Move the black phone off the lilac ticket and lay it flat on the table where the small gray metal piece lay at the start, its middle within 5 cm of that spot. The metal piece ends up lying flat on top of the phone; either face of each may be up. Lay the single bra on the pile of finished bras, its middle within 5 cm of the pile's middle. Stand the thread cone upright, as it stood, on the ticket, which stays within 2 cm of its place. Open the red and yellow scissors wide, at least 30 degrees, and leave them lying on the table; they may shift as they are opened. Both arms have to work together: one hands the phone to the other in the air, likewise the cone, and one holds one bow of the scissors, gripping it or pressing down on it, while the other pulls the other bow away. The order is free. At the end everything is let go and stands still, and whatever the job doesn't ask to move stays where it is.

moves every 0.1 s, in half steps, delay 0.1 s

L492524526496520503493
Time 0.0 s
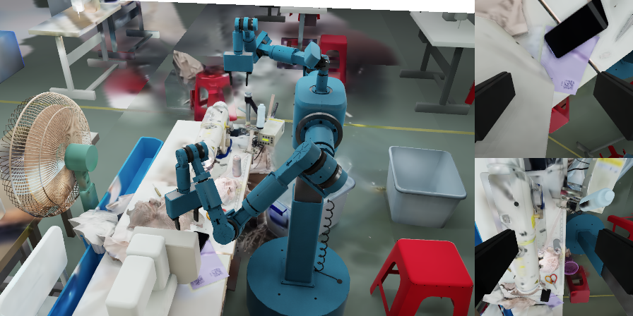C534 R506723742503600500598497483073e526700788 L454775543500600499580501560072e491756513

L483548547493542507493
L481564558487554508487
L477574562483560511489e498502498
L471578549477562512479e495496497
L469580533469564511482
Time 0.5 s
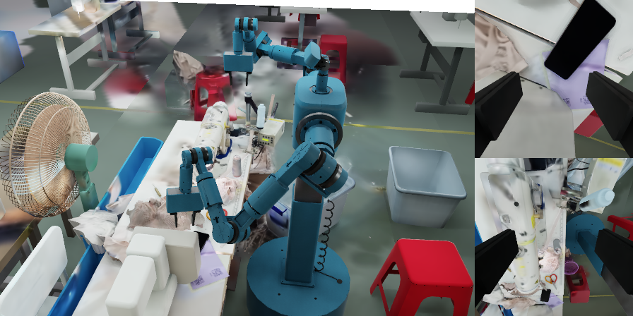C534 R506723742503600500598497483073e526700788 L447793558488599489598514511048e490757514

L464580504461558510472
L458578478455552509476
L467572467463536496469e506518525
L474568464469520484477e508526539
L485550482483506482490
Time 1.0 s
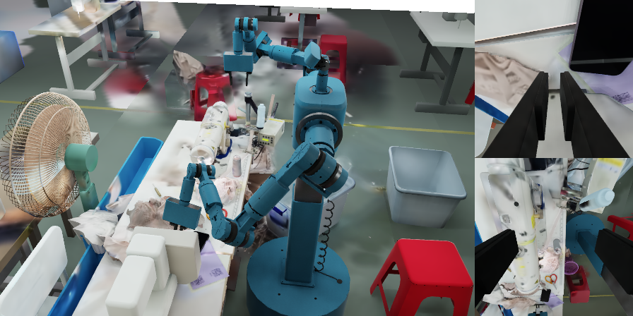C534 R506723742503600500598497483073e526700788 L438814553479590462593507465000e490758518

L495532493496498484500
L497512496499498492500e507512517
Le510514511
hold
hold
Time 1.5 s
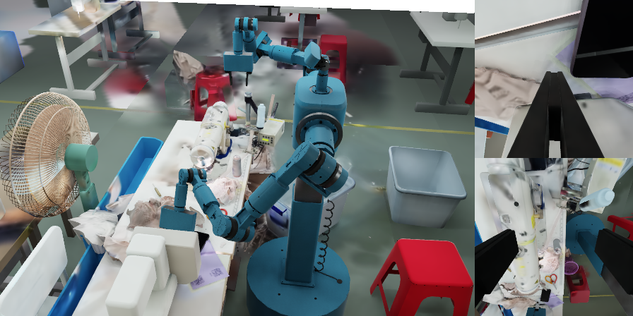C534 R506723742503600500598497483073e526700788 L437818553485590460594500465000e491761523

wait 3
L500516500508500499500
L500530500514500496500
L502530498512500496500
L502524498508500497500e520524499
L511514494e520526501
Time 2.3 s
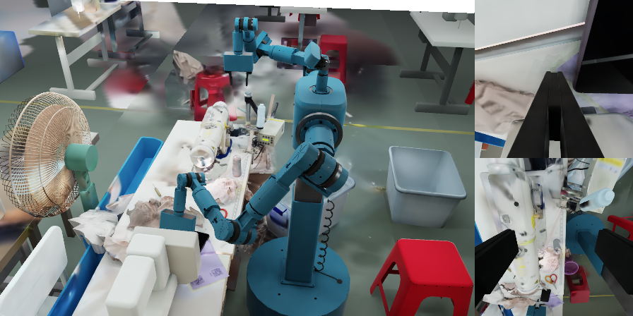C534 R506723742503600500598497483073e526700788 L437824553488594468594500465000e494764520

L519504495502498500500
L524500486502492500500
L529500481500488500500
L535502480500488500500
L538502482500486500500
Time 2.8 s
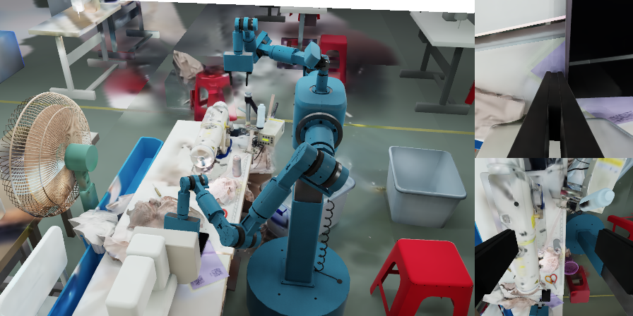C534 R506723742503600500598497483073e526700788 L445824549491594468596500473000e498768517

L538502482500486500500
L538502486500486500500
L539502488500484500500
L541502490500486500500
L542502494500486500500
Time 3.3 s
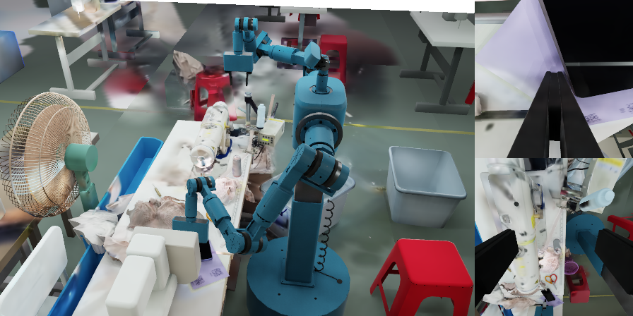C534 R506723742503600500598497483073e526700788 L455824546495594467599500485000e503773515

L540502496500486500500
L530500497502490500500
L520500501502494500500
L510500500
hold
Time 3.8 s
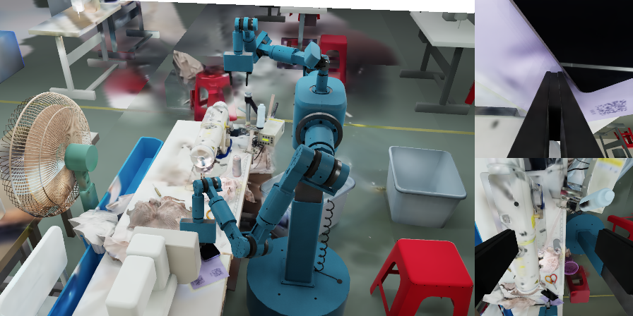C534 R506723742503600500598497483073e526700788 L462824545497594467600500494000e507776515

hold
hold
L494486499
L490470500
L484464517504512497500
L481464531509524495500
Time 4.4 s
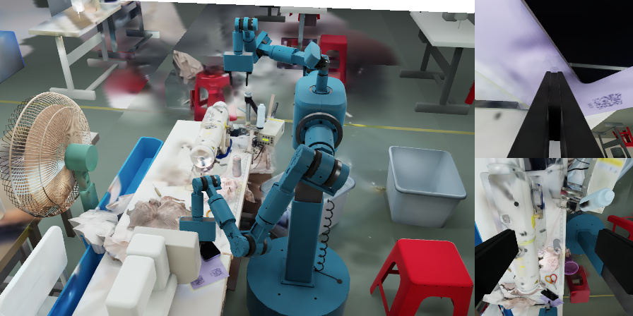C534 R506723742503600500598497483073e526700788 L461820546498595468600499491000e504774515

L479468560517544491500
L478472582524562486500
L478484594526568484500
L477494601524568486500
L479510598523562488500
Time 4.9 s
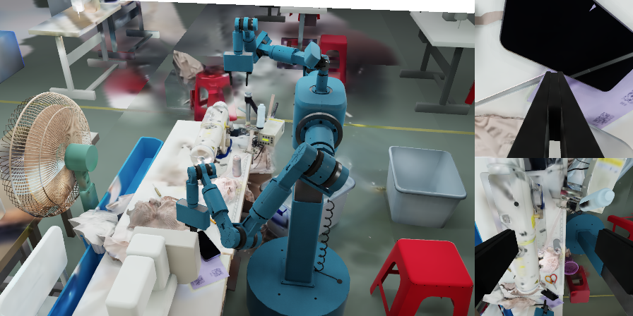C534 R506723742503600500598497483073e526700788 L455815568499600490578495437000e497767519

L478522592521558489500
L483522563515540492500
L490514538509524495500
L497508519504512497500
L499500504
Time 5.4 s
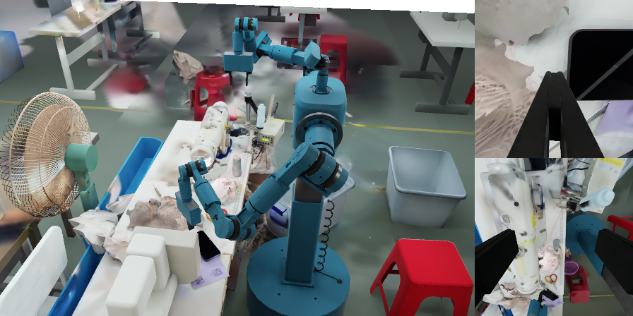C534 R506723742503600500598497483073e526700788 L452819584505600503552500415000e492763524

hold
hold
L500514500
L502528500
L502526502
L502524502
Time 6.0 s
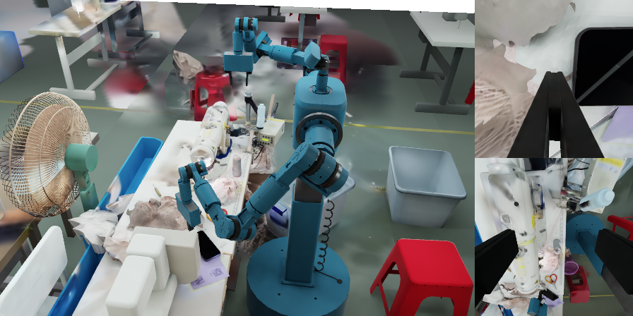C534 R506723742503600500598497483073e526700788 L451823584504600503552500415000e493764524

L507512491
L511502480500498498500
L517502465500494500500
L523500454500492500500
L530502443500490498500
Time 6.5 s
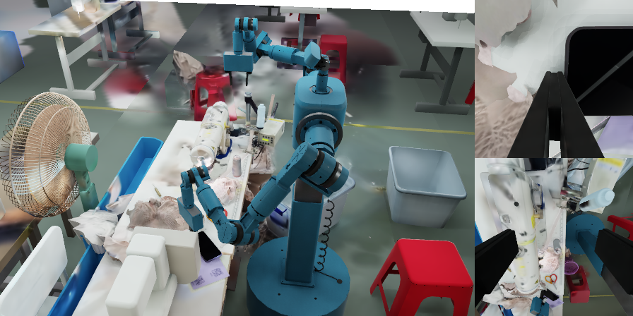C534 R506723742503600500598497483073e526700788 L455825578504600503555500417000e497767518

L531502439500490500500
L535502436500490500500
L537502436500488500500
L535502440500488500500
L534500444500490500500
